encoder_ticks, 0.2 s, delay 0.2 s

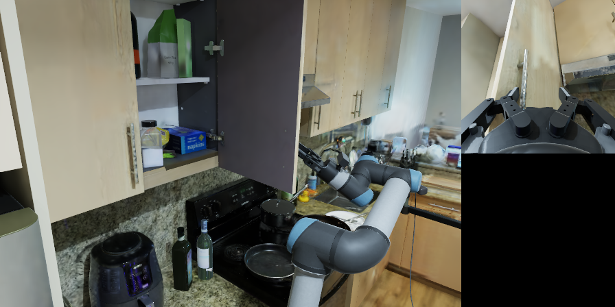R joints -267 -73 56 -284 -42 129, 330 -311 727, 73 38 57, 46 -89 0, 78. Camera -217 649 1011, 65 -71 -27, -74 -67 0
-996,1216,2681,-1178,1569,3520,78

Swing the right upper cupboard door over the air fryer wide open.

-1061,1249,2564,-1154,1531,3600,78
